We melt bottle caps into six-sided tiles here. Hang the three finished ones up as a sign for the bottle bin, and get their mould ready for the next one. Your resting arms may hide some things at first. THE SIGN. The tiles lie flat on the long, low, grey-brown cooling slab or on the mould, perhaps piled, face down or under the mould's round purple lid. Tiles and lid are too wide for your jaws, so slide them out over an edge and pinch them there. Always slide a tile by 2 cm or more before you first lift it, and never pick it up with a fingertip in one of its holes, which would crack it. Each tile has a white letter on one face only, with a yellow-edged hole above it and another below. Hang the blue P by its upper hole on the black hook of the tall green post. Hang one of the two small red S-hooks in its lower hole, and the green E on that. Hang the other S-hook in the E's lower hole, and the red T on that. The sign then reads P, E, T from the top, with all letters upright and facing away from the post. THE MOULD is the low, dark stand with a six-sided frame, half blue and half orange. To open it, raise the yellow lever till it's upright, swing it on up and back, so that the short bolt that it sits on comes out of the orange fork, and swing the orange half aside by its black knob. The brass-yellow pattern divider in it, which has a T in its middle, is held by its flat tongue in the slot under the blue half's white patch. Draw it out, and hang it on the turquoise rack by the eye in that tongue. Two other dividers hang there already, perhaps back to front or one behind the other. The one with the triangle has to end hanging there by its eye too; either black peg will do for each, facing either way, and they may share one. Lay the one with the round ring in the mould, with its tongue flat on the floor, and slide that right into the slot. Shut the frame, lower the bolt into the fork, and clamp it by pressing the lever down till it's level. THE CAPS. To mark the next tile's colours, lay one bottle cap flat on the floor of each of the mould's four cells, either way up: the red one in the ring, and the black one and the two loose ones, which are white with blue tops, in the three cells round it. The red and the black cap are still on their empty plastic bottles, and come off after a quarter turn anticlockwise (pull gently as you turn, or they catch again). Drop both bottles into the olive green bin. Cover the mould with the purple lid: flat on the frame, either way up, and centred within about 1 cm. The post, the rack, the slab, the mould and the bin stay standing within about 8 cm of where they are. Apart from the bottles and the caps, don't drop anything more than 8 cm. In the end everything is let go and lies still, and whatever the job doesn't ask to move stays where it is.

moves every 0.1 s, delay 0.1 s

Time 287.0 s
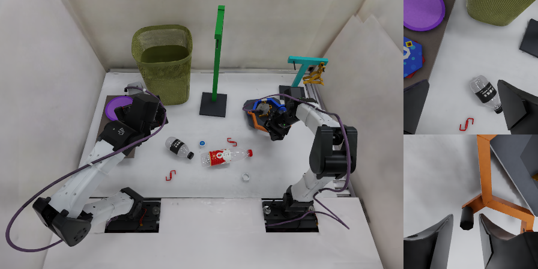C560 R579722377466593515552505585036 L446671369483550585596489526090

R501467497
R501468494
R500474507501494497500
R500480521503488494500
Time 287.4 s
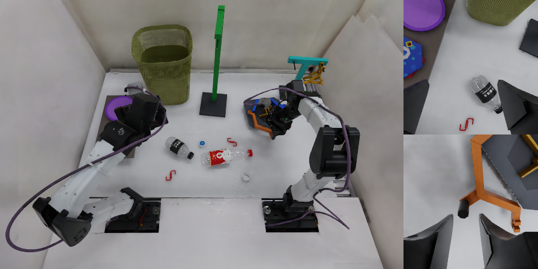C560 R579715378466593515552505585036 L446671369483550585596489526090

R499486533504484491500
R499495537503482490500
R500500534501481489500
R501499534502481488500
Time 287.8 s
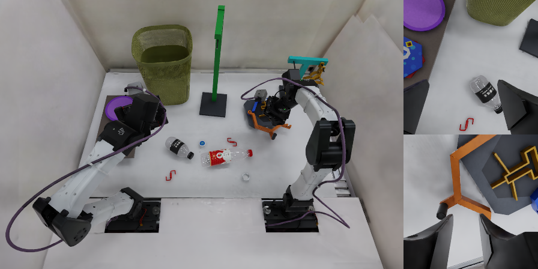C560 R578712390470594516541498591036 L446671369483550585596489526090

R500498535503481488500
R499499535503481488500
R498501533502480489500
R498502533501480489500
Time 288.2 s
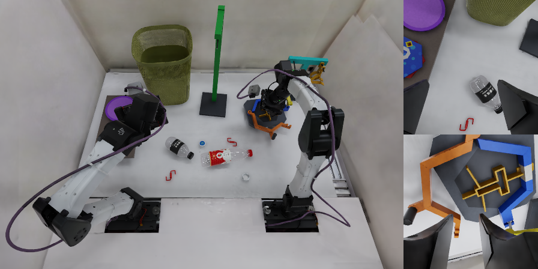C560 R577712404478596515521490597036 L446671369483550585596489526090

R497504529500481489500
R497505527500482489500
R498503514499487492500
R499504512498488493500
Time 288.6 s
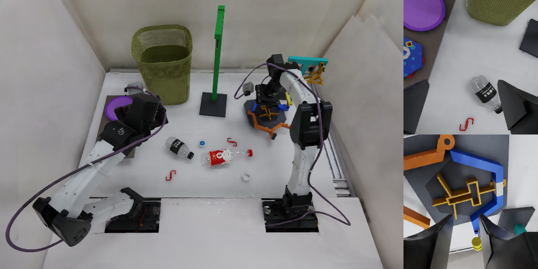C560 R576714415485598514504486599036 L446671369483550585596489526090

R499503510497489493500
R499502510497491494500
R497506505495492495500
R498509498492494496500
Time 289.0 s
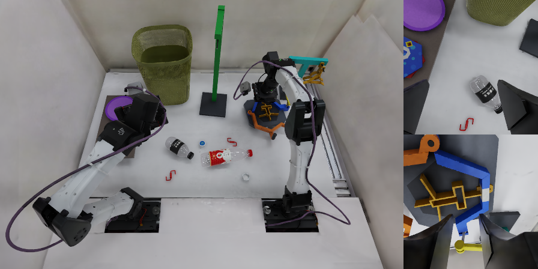C560 R575715420488599512496487599036 L446671369483550585596489526090

R499506497493495497500
R499506495492497497500
R499507492491498497500
R499505492491498498500
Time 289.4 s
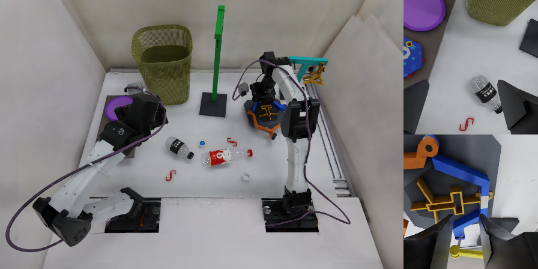C560 R574717421489599508493491599036 L446671369483550585596489526090

R498508491490498498500
R499509489489498498500
R499508489490498498500
R499505488491498498500
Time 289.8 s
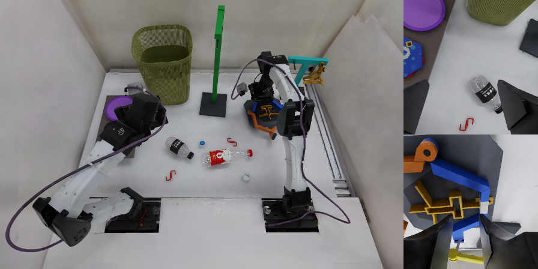C560 R574719422490600502492497600036 L446671369483550585596489526090

R500502488493499498500
R501498489495499499500
R501498491496499499500
R501498492497499499500
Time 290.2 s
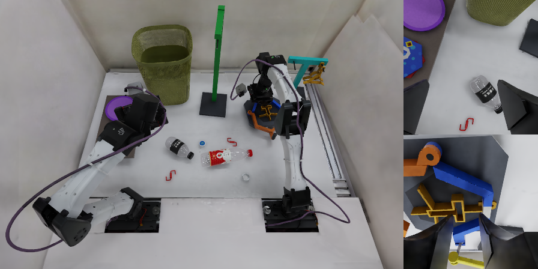C560 R573721421491600498492501600036 L446671369483550585596489526090

R501498494
R500499497
hold
hold
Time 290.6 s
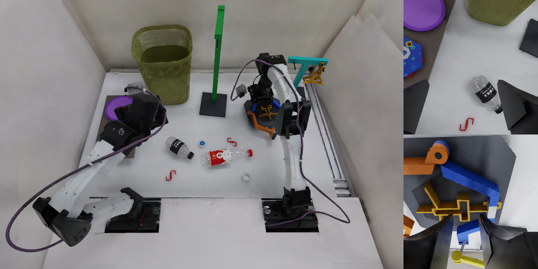C560 R573720419492600496492504600036 L446671369483550585596489526090

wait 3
R500504501
R499509500
R499514498
R499513498
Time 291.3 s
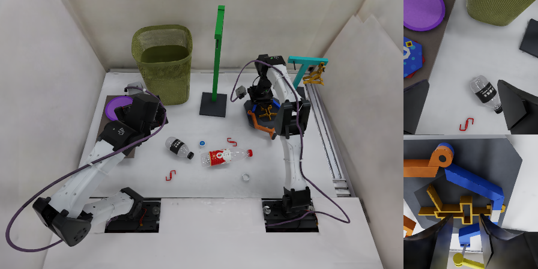C560 R574725417493599491491508599036 L446671369483550585596489526090

R498505502505501501500
R498498505508501501500
R499495504507501501500
R499494501506501501500
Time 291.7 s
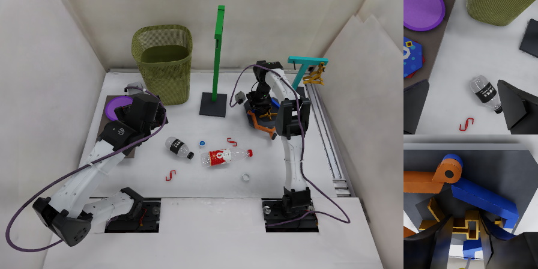C560 R574728415493599491491508599036 L446671369483550585596489526090

R499494499504501501500
R499493497504501501500
R499493493503501501500
R500493489
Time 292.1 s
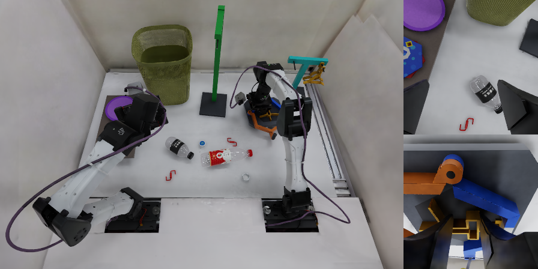C560 R574729415493600494491505599036 L446671369483550585596489526090

R500493492
R500493493
R500493494503501502500
R500494492
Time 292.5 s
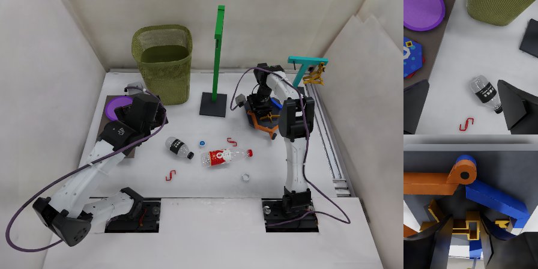C560 R574729412493600494490505599036 L446671369483550585596489526090

R500493491
R500494492
R500494492
R499493494
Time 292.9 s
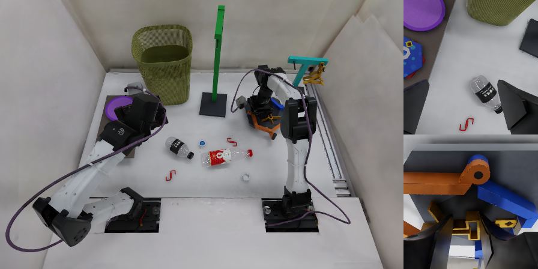C560 R574729410493600494490505599036 L446671369483550585596489526090

R499493497
R498493499
R499493499
R499493499
R498493499
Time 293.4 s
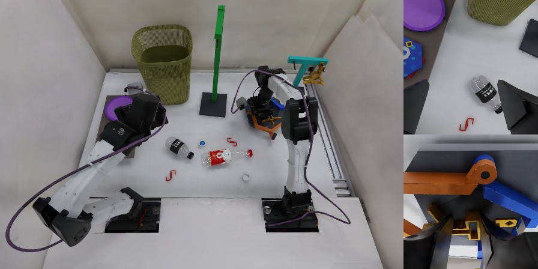C560 R574729409494600494490506599036 L446671369483550585596489526090

R498494499
R498494500
R498497501
hold
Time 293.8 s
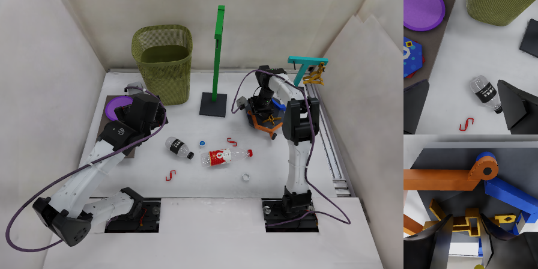C560 R574727408493600495490504599036 L446671369483550585596489526090

R499502500
R500502500
R501502500
hold
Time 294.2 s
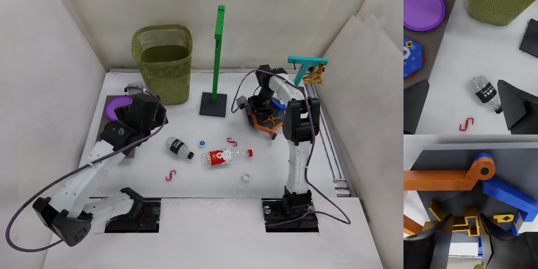C560 R574726408492600496491503600036 L446671369483550585596489526090

hold
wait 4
R500502500499500499464
R500501500499500499464
R500501500499500499476
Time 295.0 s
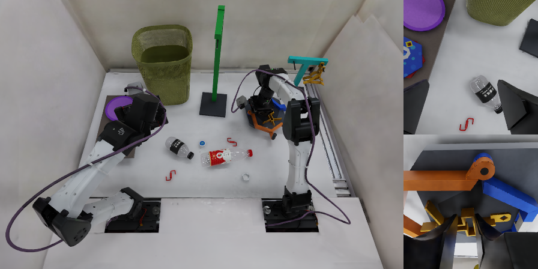C560 R574726408492600496491503600017 L446671369483550585596489526090

R501501500499500499483
R501501501500500499483
R501501501500500499483
R501502501
hold
R501502500
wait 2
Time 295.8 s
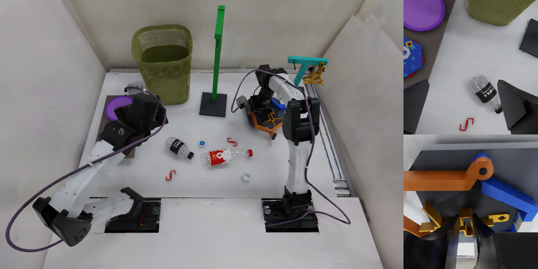C560 R574727409492600496491503600018 L446671369483550585596489526090

hold
R500495498
R500489496
R500479498
R500470500501500500490
R502468502506501501490
R505473501510502501490
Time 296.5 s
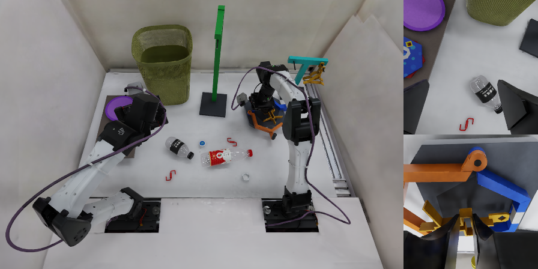C560 R574721411491600499491500600017 L446671369483550585596489526090

R508477499514503501490
R509471503520503502490
R508465512527504502490
R509464517530504503490
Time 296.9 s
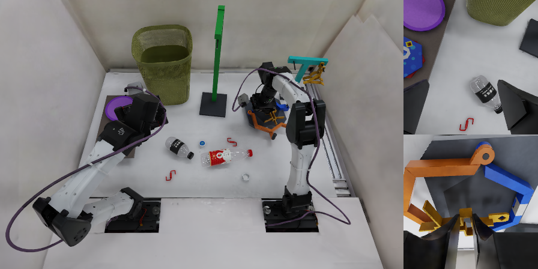C560 R574718407491599507492493599017 L446671369483550585596489526090

R511467520531505503490
R513468521532505503490
R513467523533506502490
R513464524535506502490
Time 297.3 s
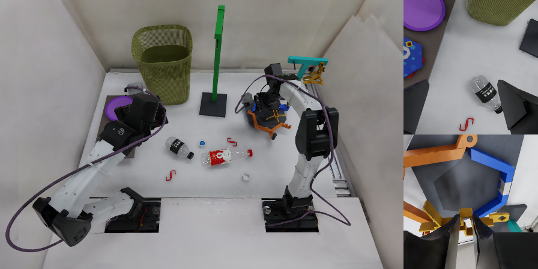C560 R577713408490595528496471596017 L446671369483550585596489526090

R513460525537506503490
R513458526538506503490
R515455526539506503490
R514453527540507503490
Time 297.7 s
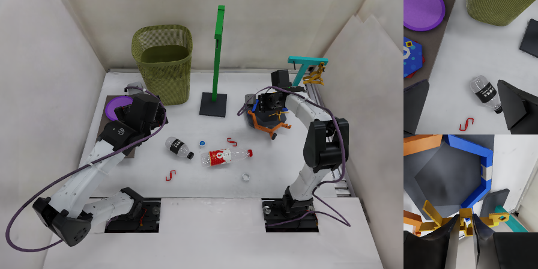C560 R580709411490585552501448585017 L446671369483550585596489526090

R514452526540507503490
R515450525541507503490
R515447524542507503490
R516445523543507504490
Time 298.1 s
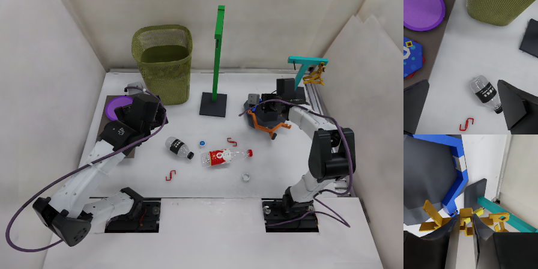C560 R583705414492571570505430571017 L446671369483550585596489526090

R516442522543507504490
R516439520544507504490
R518440523544507503490
R519443525545507503490
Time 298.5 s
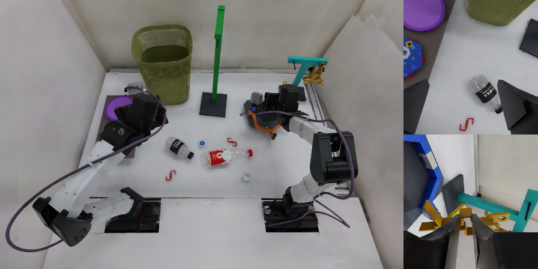C560 R586699419494546589511412546017 L446671369483550585596489526090

R518452528540506503490
R517467527534505502490
R516473523529504502490
R515472520527504502490
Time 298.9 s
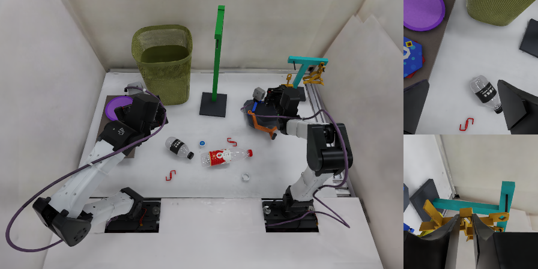C560 R590697427497524597513404524017 L446671369483550585596489526090

R512468514524503502490
R510469509521503501490
R508468505519502501490
R509470503517502501490
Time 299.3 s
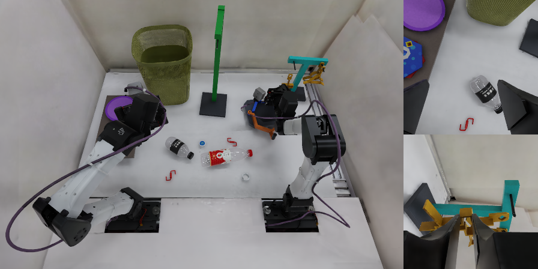C560 R592699431499515599514402515017 L446671369483550585596489526090

R509475502515502501490
R509479501513502501490
R508482501512501500490
R508483501511501500490
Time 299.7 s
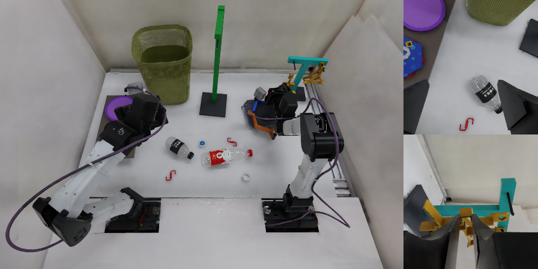C560 R593699432500512599515402512017 L446671369483550585596489526090

R507482500511501500490
R506482499510501500490
R505481499509501500490
R505481498508501500490
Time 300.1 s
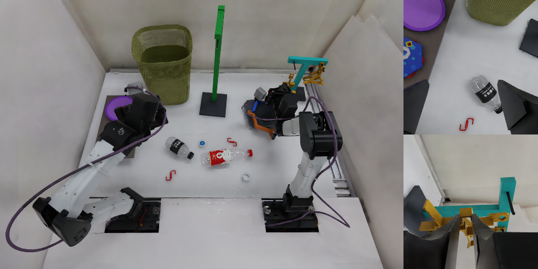C560 R593699432500509600515402509017 L446671369483550585596489526090

R505482498508501500490
R506482498508501500490
R505482498508501500490
R504484498507500500490
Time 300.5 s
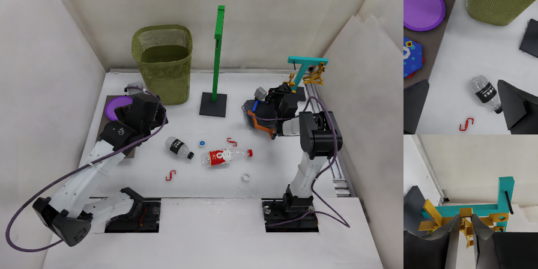C560 R594698432500507600515401507017 L446671369483550585596489526090

R502488498505500500490
R501492498503500500490
R500496499
R499498499
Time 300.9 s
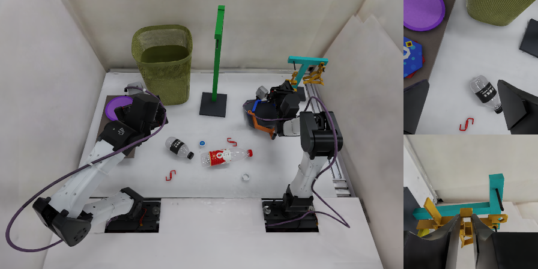C560 R595695432501502600515401502017 L446671369483550585596489526090

hold
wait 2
R500499501500500497490
R500498503499500494490
R501498505499500492490
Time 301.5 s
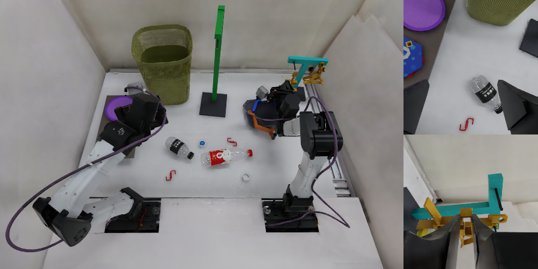C560 R595695432501502600515401502017 L446671369483550585596489526090

R501497507499500490490
R502498507499500491490
R502499507499501493490
R503498510500501495490
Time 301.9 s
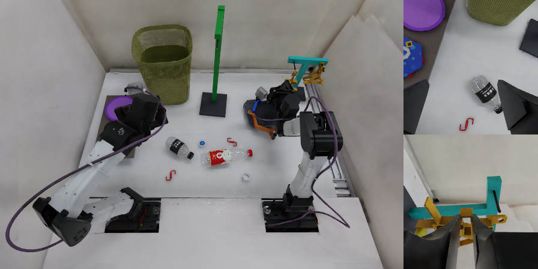C560 R594694432500503600509400503016 L446671369483550585596489526090

R504499513500501497490
R504499516500501497490
R504503517499501498490
R503507517497501498490
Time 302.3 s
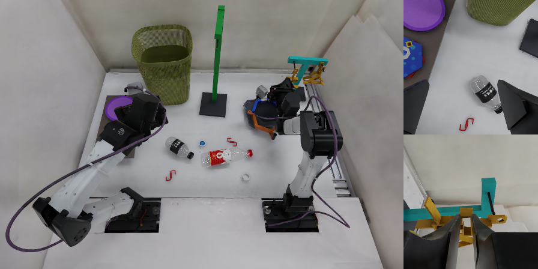C560 R595692434500500600507400500016 L446671369483550585596489526090

R501509518497500498490
R502509519497500498490
R502509520497500498490
R502511521496500499490
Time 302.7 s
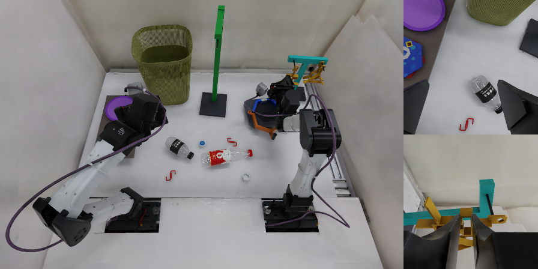C560 R596691438501498600507400498016 L446671369483550585596489526090

R502512520495500499490
R502513520495500499490
R501515519494500499490
R501516517494500499490
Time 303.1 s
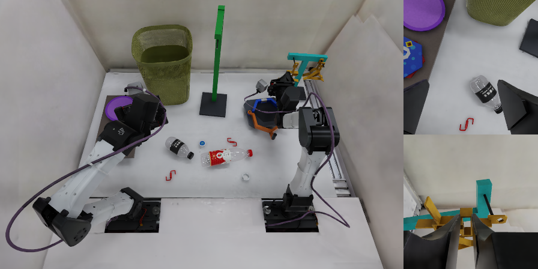C560 R596690441501497600506400497016 L446671369483550585596489526090

R501517516494500499490
R501518516494500499490
R501519516494500499490
R501520514493500499490
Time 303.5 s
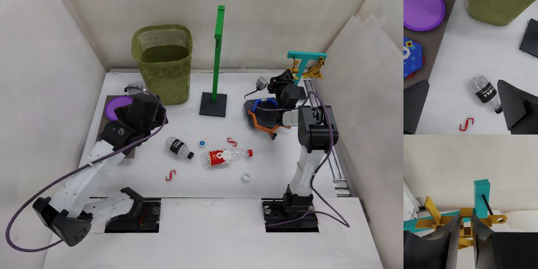C560 R597689444501496600506400496016 L446671369483550585596489526090

R501521511493500499490
R500521508493500499490
R500519508494500499490
R500516508495500500490
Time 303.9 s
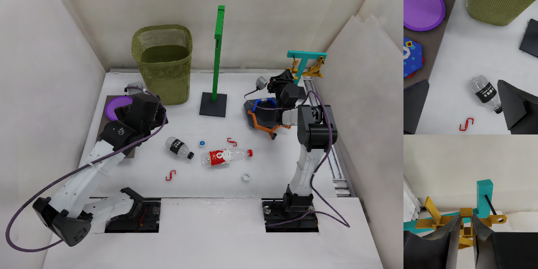C560 R597691445501499600506400499016 L446671369483550585596489526090

R501511507497500500490
R501501505
R501500503
R501503501
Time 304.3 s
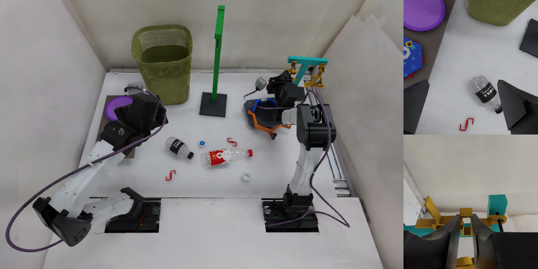C560 R597693446501501600506400501017 L446671369483550585596489526090

R500504501
R500504500
R500502500
hold
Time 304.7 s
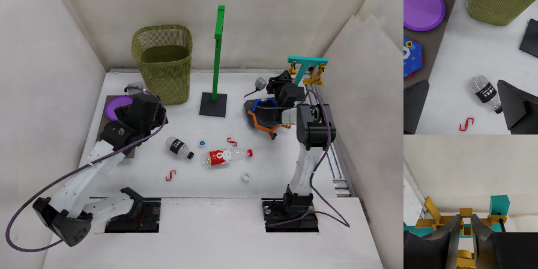C560 R597695447501502600506400502017 L446671369483550585596489526090

hold
hold
hold
hold
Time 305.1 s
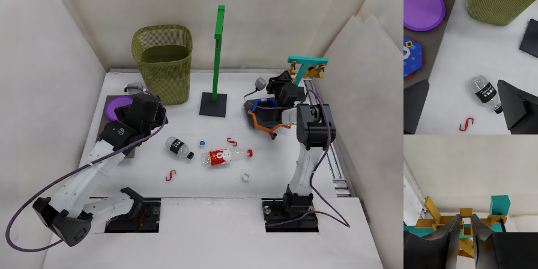C560 R597695447501502600506400502017 L446671369483550585596489526090

hold
hold
hold
hold
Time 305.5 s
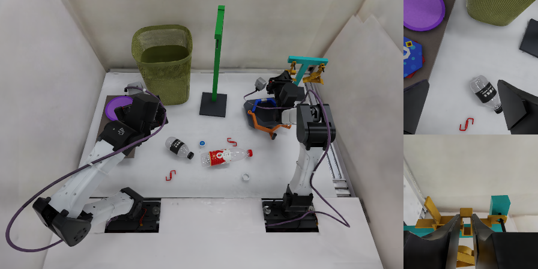C560 R597695447501502600506400502017 L446671369483550585596489526090

hold
hold
hold
hold
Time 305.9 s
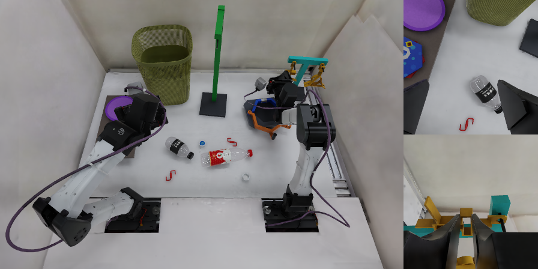C560 R597695447501502600506400502017 L446671369483550585596489526090

hold
hold
hold
hold
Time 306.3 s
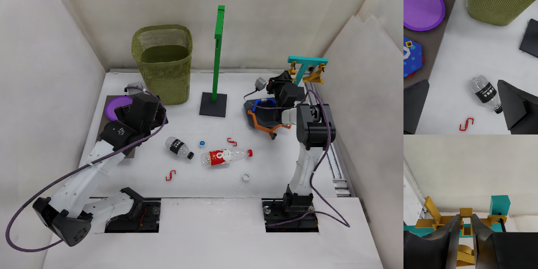C560 R597695447501502600506400502017 L446671369483550585596489526090

hold
hold
hold
hold
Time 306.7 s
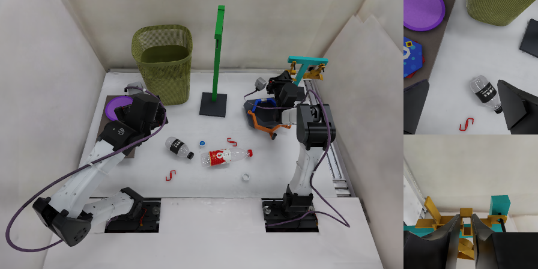C560 R597695447501502600506400502017 L446671369483550585596489526090

hold
hold
hold
hold
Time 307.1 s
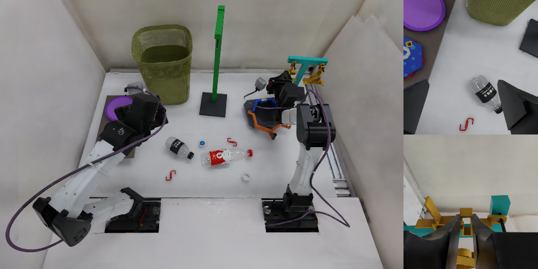C560 R597695447501502600506400502017 L446671369483550585596489526090

hold
hold
hold
hold
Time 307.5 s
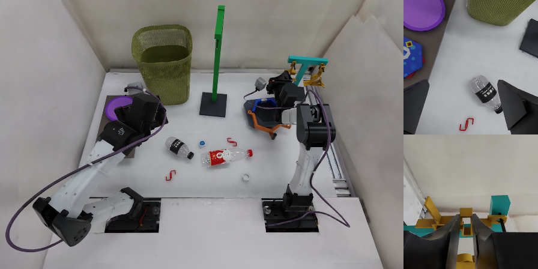C560 R597695447501502600506400502017 L446671369483550585596489526090

hold
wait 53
R500500500500500500518
R500500500500500500518
R500500500500500500517
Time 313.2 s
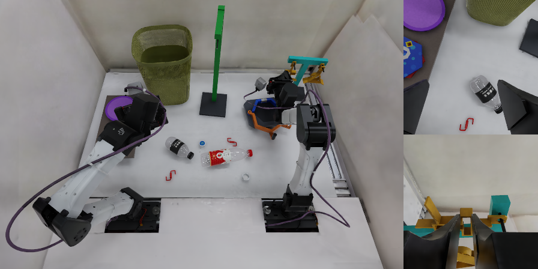C560 R597695447502502600506400502032 L446671369483550585596489526090

hold
R497500501
R497500501
R497500501
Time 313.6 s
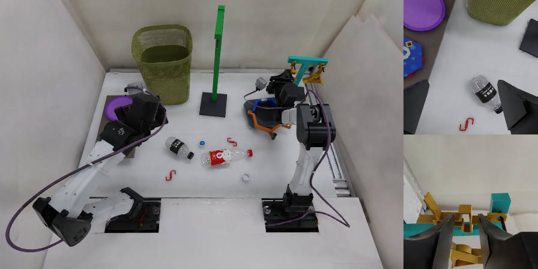C560 R597695446503502600506400502033 L446671369483550585596489526090

R498500492
R498500484
R497501475
R498496471
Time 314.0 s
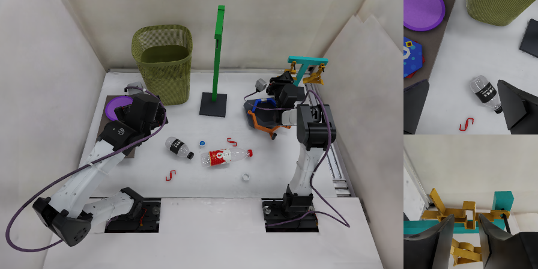C560 R597697443503506600506400505033 L446671369483550585596489526090

R498491472503498500500
R498489473504498499500
R508491481505498508500
R519494487506498516500
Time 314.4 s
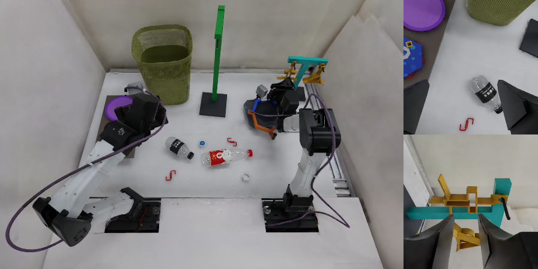C560 R597696435502506600507400505033 L446671369483550585596489526090

R528496493507498524493
R532499493507498528493
R528500494507496530491
R525502494507495530495
